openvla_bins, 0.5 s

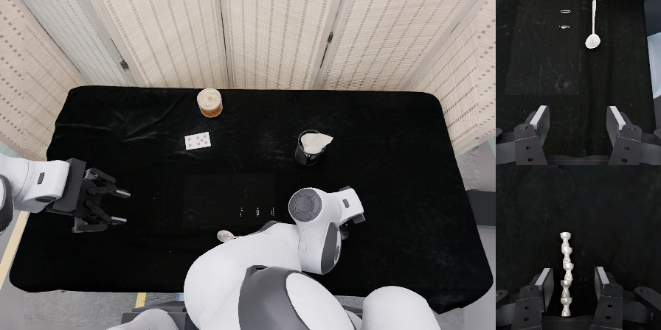R 279 163 827, 50 25 83, 27 87 -42, 37. L -294 97 629, 54 33 77, 3 91 -41, 51. Camera 849, -1 -41 -91

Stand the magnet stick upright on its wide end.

128 128 128 128 128 128 112 128 128 128 128 128 128 154
